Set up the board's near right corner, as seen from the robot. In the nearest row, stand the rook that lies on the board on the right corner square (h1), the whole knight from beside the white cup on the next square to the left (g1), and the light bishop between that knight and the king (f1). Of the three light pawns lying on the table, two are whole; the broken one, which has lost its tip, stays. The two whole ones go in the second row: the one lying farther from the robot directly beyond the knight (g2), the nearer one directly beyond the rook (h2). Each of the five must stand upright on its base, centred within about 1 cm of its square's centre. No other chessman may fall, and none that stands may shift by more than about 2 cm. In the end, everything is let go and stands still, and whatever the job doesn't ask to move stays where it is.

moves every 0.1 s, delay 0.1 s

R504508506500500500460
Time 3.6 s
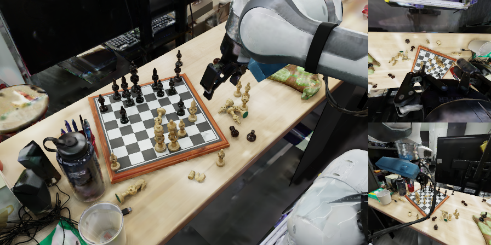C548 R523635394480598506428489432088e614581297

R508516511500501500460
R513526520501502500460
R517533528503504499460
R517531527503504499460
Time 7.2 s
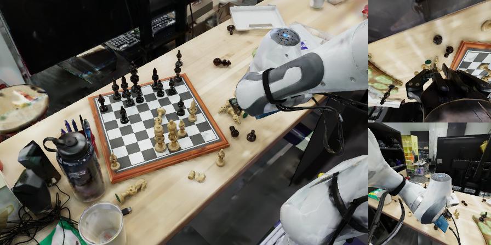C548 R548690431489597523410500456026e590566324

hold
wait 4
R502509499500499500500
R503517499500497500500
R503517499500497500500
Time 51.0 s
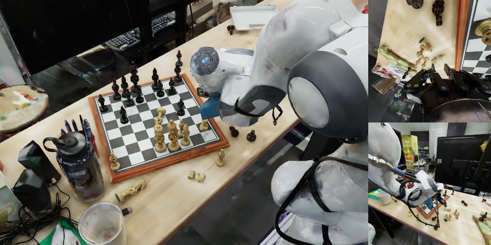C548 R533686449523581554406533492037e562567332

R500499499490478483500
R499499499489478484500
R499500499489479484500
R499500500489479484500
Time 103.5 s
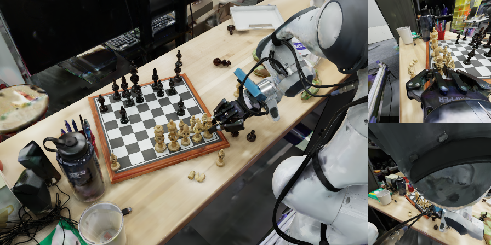C548 R519690414414536464466511593024e582572362

R500500499499500500508
hold
hold
hold
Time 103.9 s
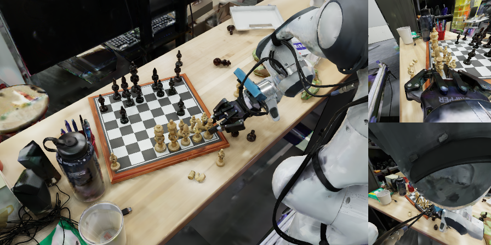C548 R519690414414536464466512593032e582572362

hold
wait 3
R508493502
R514488505
R524475508
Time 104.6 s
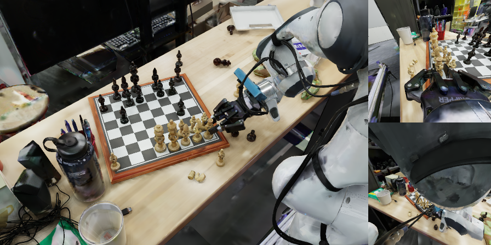C548 R520690415414536464467512593032e582571362

R531464510
R534451510
R534441509
R528440505501498498500
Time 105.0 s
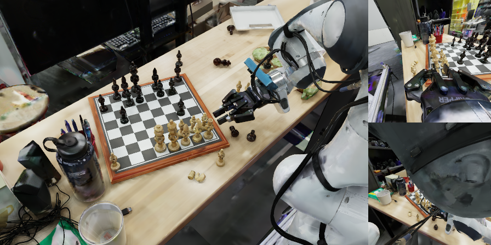C548 R528679419413533465467512594032e583570358

R522442501501498497500
R513460496501498497500
R508477494501498497500
R505489492
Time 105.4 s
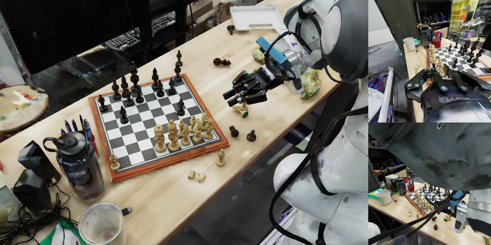C548 R532666421413535465467512594032e580568352

R504495492
R504497493
R504497493
R503497494
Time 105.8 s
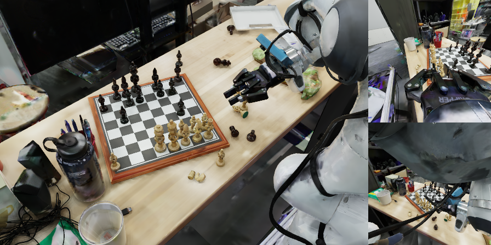C548 R533665421414535464466512593032e579568350

R502497496
R500498497
R499499498
R498500498
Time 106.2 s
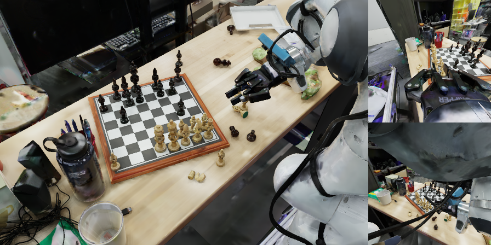C548 R534664420414536463466512593032e579568349

R499501499
hold
hold
hold
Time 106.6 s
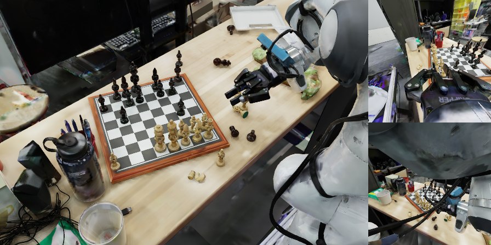C548 R533664419414536463465512593032e578567349

hold
hold
hold
hold
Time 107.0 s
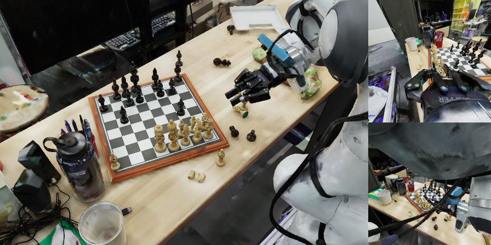C548 R533664419414536463465512593032e578567349

hold
hold
hold
hold
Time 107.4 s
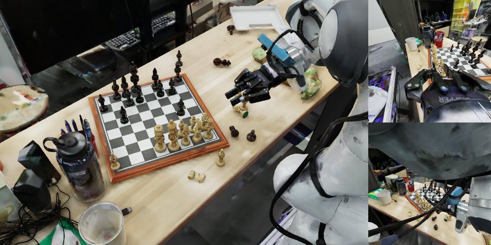C548 R533664419414536463465512593032e578567349

hold
hold
hold
hold
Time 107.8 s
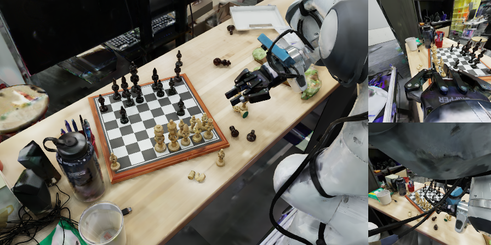C548 R533664419414536463465512593032e578567349

done
